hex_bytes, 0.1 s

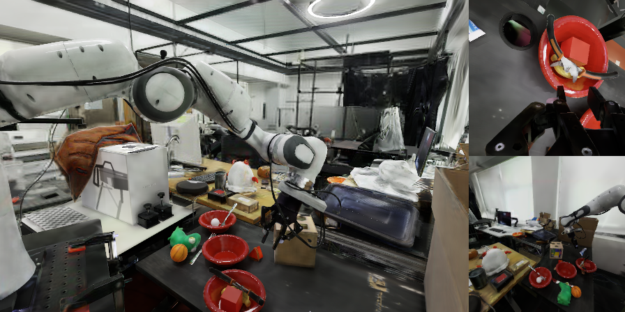R 109 396 606, -46 83 -32, -89 -41 21, 33. Camera 564, 0 21 98, 100 -1 0

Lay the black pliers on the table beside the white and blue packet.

8027DD813800800800A14
